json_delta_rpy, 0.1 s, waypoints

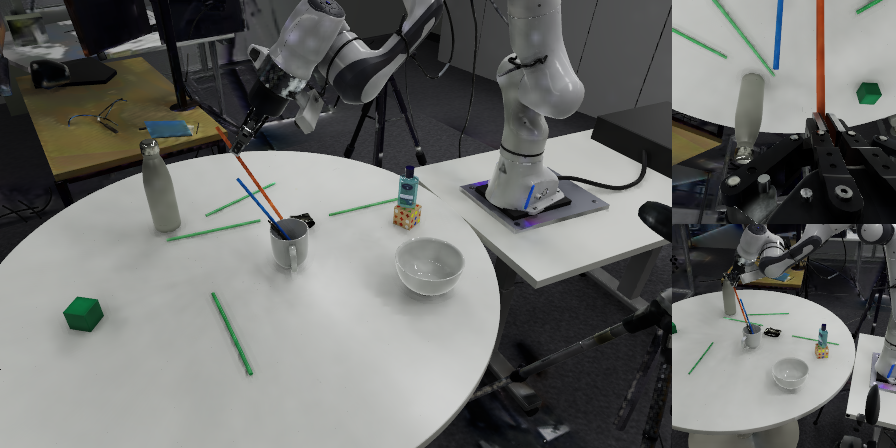R 755 -35 311, 48 -28 -83, 51 86 0, 8. Camera 940 903 772, -33 -75 -57, -92 40 0

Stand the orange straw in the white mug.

{"arm": {"position": {"x": -6.3, "y": 0.7, "z": -12.9}, "rotation": {"roll": 0.1, "pitch": -0.5, "yaw": 0.0}}}
